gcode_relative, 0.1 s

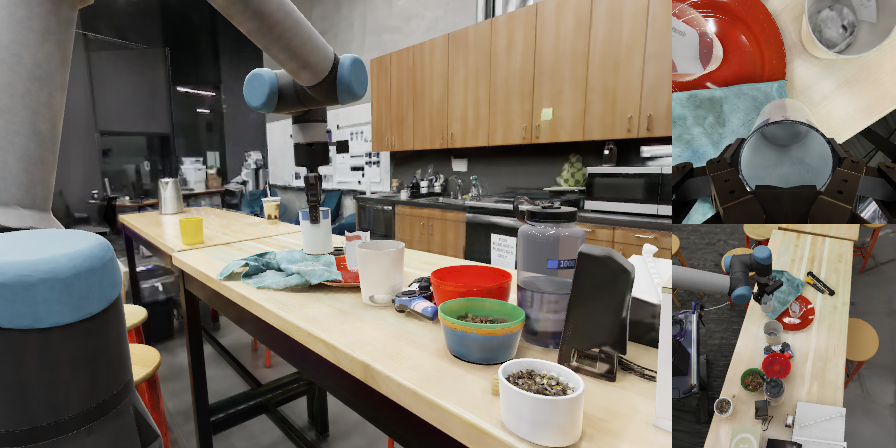R 554 176 176, 0 0 -100, -78 -62 0, 68. Camera -105 -403 291, 77 61 -15, 62 -79 -5

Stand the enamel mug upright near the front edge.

G91 G1 X-14.7 Y-12.8 Z-4.4 A0.0 B0.0 C0.5 S27.8
